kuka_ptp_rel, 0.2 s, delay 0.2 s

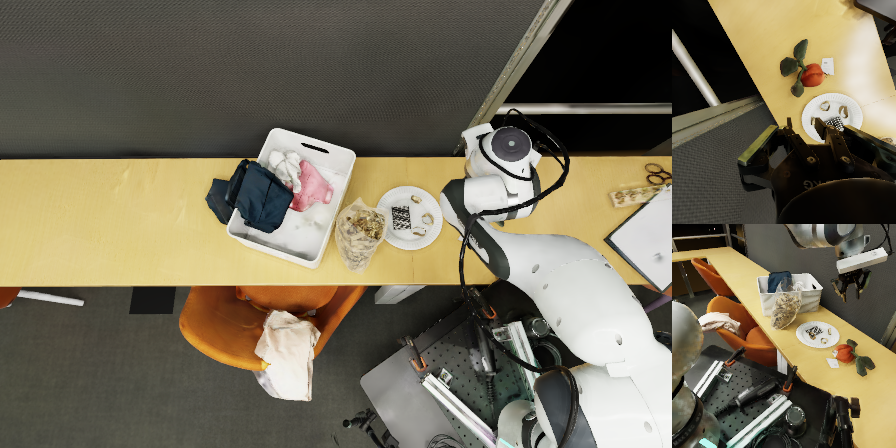R joints 28 27 -47 -111 13 142 -53, 632 -216 261, 14 -24 -96, -48 83 -27, 46. Camera 455 310 1182, 26 -15 -95, -51 -86 -1

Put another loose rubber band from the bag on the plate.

END
